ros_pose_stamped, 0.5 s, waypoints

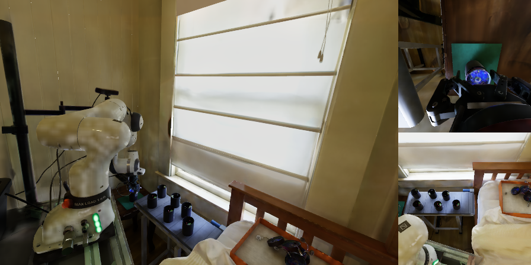R 267 544 -212, 0 -2 -100, -25 97 -2, 85. Camera -13 -613 556, 59 78 -22, 81 -58 7
pose: {position: {x: 0.2672, y: 0.5440, z: -0.2120}, orientation: {x: 0.125, y: -0.992, z: 0.009, w: 0.003}}
gripper: {position: 0.0853}

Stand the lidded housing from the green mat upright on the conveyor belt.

pose: {position: {x: 0.2712, y: 0.5484, z: -0.2146}, orientation: {x: 0.125, y: -0.992, z: 0.002, w: 0.000}}
gripper: {position: 0.0448}
